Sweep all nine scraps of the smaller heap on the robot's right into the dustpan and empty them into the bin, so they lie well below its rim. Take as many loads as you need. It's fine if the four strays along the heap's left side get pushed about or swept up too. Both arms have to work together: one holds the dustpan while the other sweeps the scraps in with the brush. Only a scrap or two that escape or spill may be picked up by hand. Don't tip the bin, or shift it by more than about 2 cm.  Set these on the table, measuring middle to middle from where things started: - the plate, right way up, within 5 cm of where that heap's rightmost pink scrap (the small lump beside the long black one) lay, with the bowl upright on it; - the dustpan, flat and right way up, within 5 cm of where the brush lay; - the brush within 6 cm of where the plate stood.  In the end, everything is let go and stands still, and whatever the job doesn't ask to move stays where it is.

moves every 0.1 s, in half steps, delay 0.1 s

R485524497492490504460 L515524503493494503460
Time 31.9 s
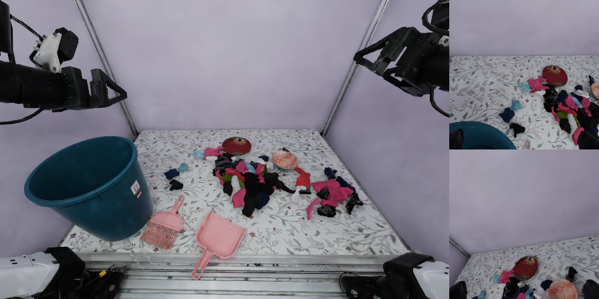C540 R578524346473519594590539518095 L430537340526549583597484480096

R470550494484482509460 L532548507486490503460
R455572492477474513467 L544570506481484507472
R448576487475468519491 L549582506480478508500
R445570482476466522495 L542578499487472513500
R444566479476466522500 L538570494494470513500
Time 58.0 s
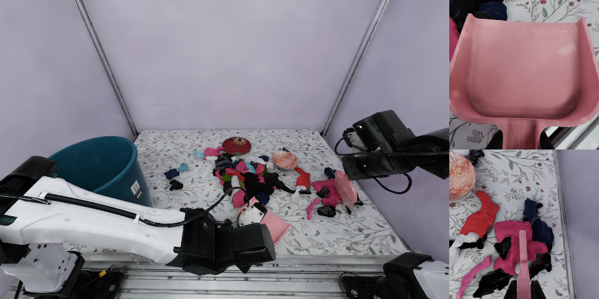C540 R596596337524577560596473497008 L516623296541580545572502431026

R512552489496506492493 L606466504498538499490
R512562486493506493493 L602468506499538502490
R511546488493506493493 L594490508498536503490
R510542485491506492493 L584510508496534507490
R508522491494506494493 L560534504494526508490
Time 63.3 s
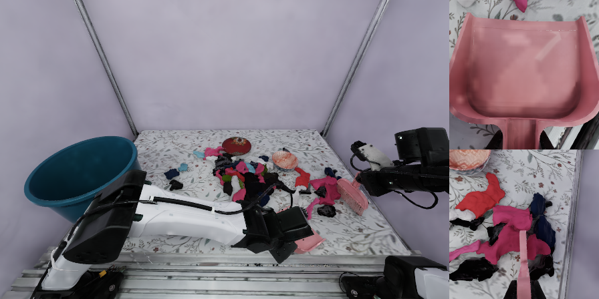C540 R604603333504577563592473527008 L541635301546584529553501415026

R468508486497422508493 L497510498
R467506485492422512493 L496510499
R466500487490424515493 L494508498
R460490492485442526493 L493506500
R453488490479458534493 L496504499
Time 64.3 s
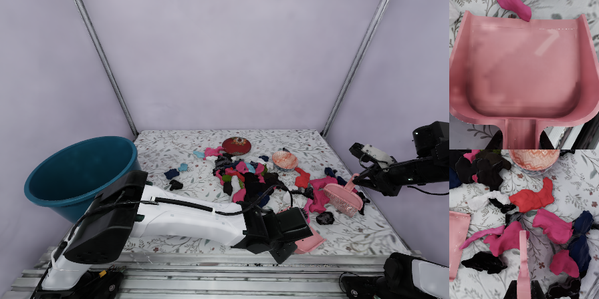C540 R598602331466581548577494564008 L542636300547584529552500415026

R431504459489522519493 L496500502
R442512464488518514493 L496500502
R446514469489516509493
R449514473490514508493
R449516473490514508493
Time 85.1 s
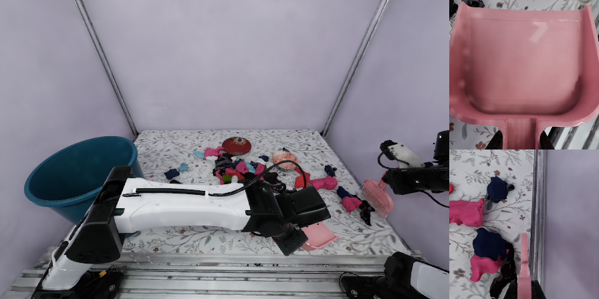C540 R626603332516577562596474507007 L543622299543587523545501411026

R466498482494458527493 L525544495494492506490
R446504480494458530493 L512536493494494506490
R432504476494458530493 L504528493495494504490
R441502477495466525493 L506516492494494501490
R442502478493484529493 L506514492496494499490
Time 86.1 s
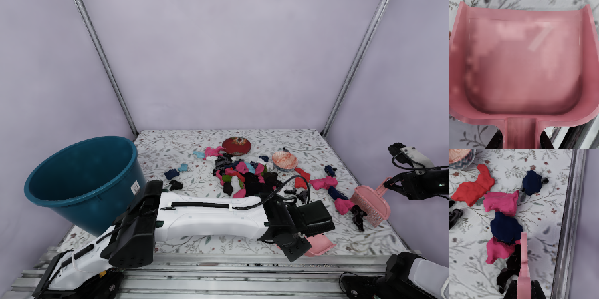C540 R621602327488581558597498522008 L547634299538590522546502411026

R453504483498506513493 L503518492497494498490
R457512481497508512493 L503518492497494498490
R460522480492508512493 L502520494497494498490
R471524483491506511493 L500518493497494498490
R481522485492504509493 L500516493496494499490
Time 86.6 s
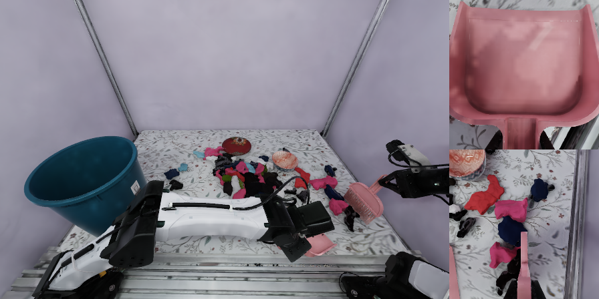C540 R615600327488578561598501519007 L548635299539590522546502411026

R487522487491502506493 L498514492497494501490
R487522487492500504493 L494512491496494502490
R487522487492500504493 L494512491496496502490
R485522487494498506493 L494512494
R486520488494498506493 L494512494
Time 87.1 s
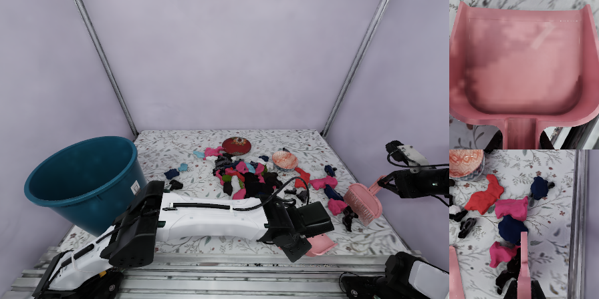C540 R615600327488579560599502517007 L549635299540589522547501412026

R489514491495498504493 L493512493
R489512491495498504493 L493512493
R491510492495498504493 L492512494
R493510493495498504493 L491510496
R493510493495500504493 L491510496
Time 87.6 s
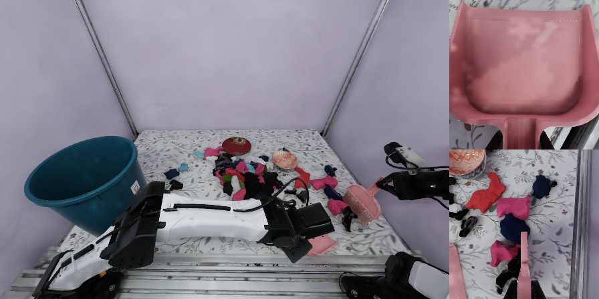C540 R614601326488579560599502517007 L549635299540589522548500412026

R493510493495500504493 L491508496
R494510494495500504493 L491508496
R494510494495500504493 L492508497
R496510492495500504493 L492508497
R496510492495500504493 L492508497
R494510494495500504493 L495506497
R496508495495500504493 L495506497
R496508495495500504493 L494506498
R494508494495500504493 L495506497
R494506494 L495506497
R496506495 L495506497
R496506495 L496506499
R496506495 L496506499
R496504495 L497506498
R498504496 L497506498
R498504496 L496504499
R498504496 L497504498
R498504496 L497504498
R496504495 L497504498
R498504496 L497504498
R498504496 L497504498
R498504496 L497504498
R498504496 L497504498
R480504491499492502493 L497504498
R460504488498486499493 L497504498
R443504484497482501493 L498504499
R437508479496482502493 L498504499
R446504480496492502493 L498504499
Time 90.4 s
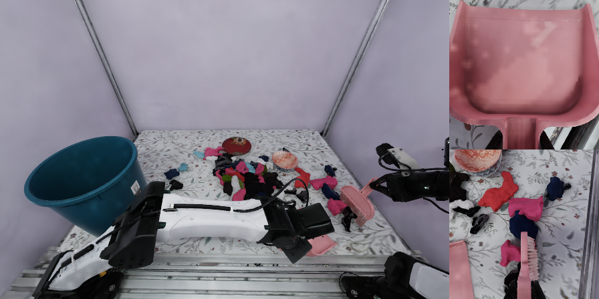C540 R608601326483579559597502526007 L549636299540589522548500412026

R448504480 L498504499
R451500479497506501493
R456496483498510499493
R464490485502510497493
R468490490502510497493
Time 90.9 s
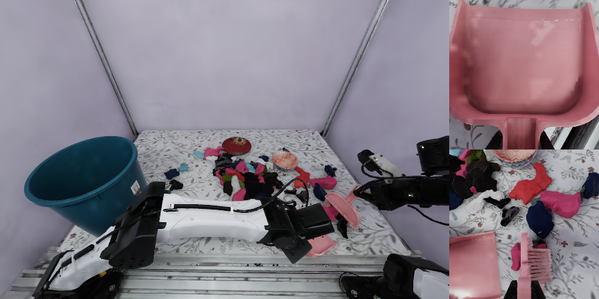C540 R594603320475580554594506534007 L549636299540589522548501412026

R470486492505504496493
R468484493507498497493
R467482492508494498493
R463480490510490499493
R460478488510490499493
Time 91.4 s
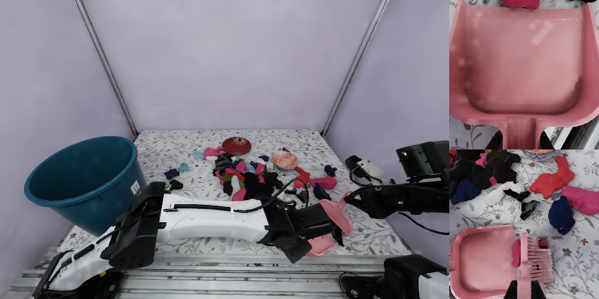C540 R585604315473582550591505541007 L549636299540589522548501412026

R457474488511492502493
R456470487509496504493
R454468486510500507493
R466438494509506511493 L503498502
R479410503507510514493 L507494504
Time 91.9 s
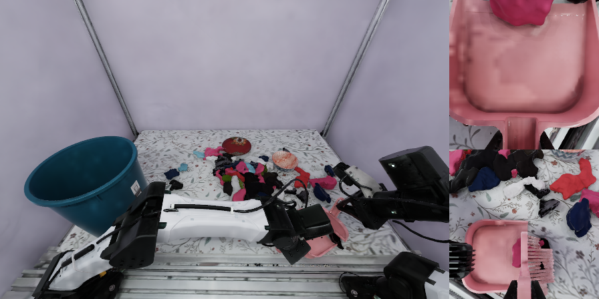C540 R577604310473583548586498551007 L548637298538590520547500412026

R494382513506514516493 L508492506503498495490
R499368523510512514493 L508492506503498495490
R522378529511518512493 L508492506503498495490
R545390533512526508493 L508492506503498495490
R562408537512530503493 L508492506503498495490
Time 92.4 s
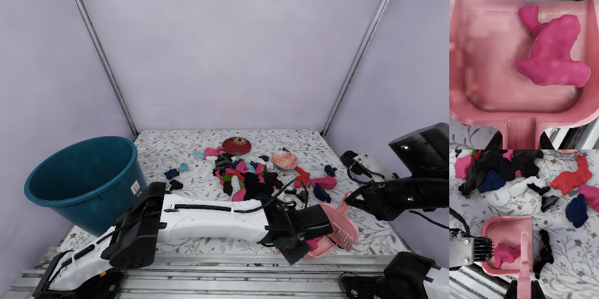C540 R578592308475587543590504544007 L547637298538590520547500412026

R559420535514524500493 L508492506503498495490
R550430533518516498493 L508492506503498495490
R529438532521506497493 L508492506503498495490
R523436534526502498493 L506494506
R520436538526502498493 L504494505
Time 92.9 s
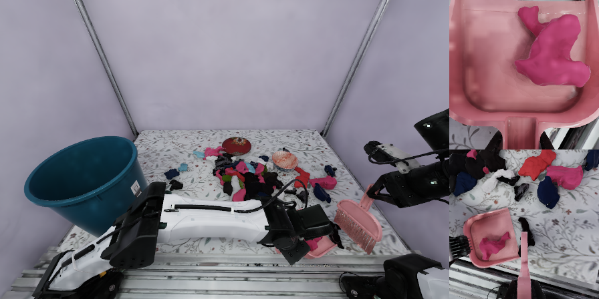C540 R589588308485591539596505526007 L547637298538590520547500412026

R525436541527504499493 L505494503
R524436543528506497493 L502492504
R521438541528504497493 L502492504
R518438541529502496493 L502492504
R521440543529502496493 L502492504
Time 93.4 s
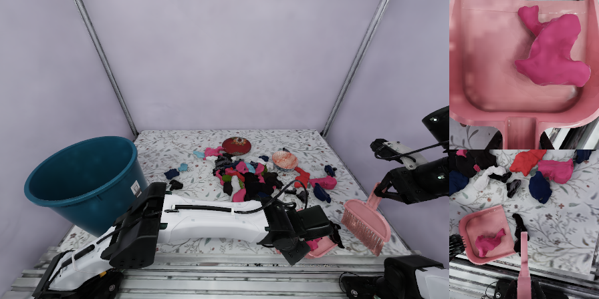C540 R593586309488592537598505521007 L548637298538590521548500412026

R524440543529504496493 L503492502
R518442541531502497493 L503492502
R511442541531498497493 L502492504
R507444541531496497493 L502492504
R505444539534496496493 L503494502
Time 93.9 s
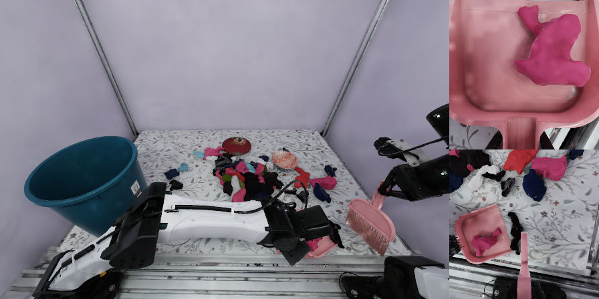C540 R595586309489593535598504518007 L548637298538590521548500412026

R507446541534498496493 L502494501
R507446541534498496493 L502494501
R507450541531498497493 L502494504
R505458535528500497493 L503494502
R503474528518500498493 L502494501
